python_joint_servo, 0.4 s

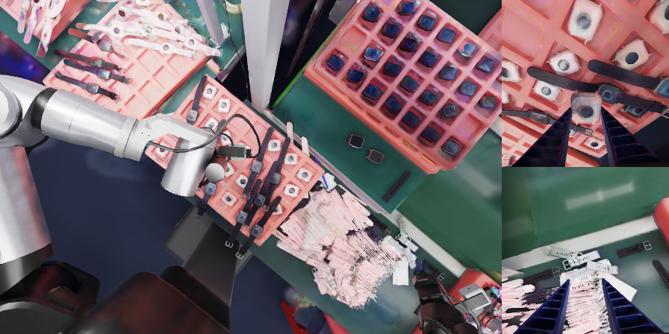R joints -11 -71 6 -97 -54 60 -58, 436 -498 139, 54 -16 -82, -27 -96 1, 45. L joints -79 71 -88 -121 73 72 71, 310 237 112, 7 8 -99, -81 -57 -11, 39. Camera 369 115 801, -3 -2 -100, 63 -78 -1
right.servo_j([-0.197, -1.233, 0.104, -1.691, -0.941, 1.040, -1.011])
right.gripper.move(0.045)
left.servo_j([-1.382, 1.243, -1.532, -2.111, 1.272, 1.253, 1.231])
left.gripper.move(0.039)

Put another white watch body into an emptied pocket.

right.servo_j([-0.026, -1.238, -0.024, -1.522, -1.048, 0.896, -1.183])
right.gripper.move(0.044)
left.servo_j([-1.273, 1.425, -1.526, -2.273, 1.226, 1.172, 0.853])
left.gripper.move(0.027)
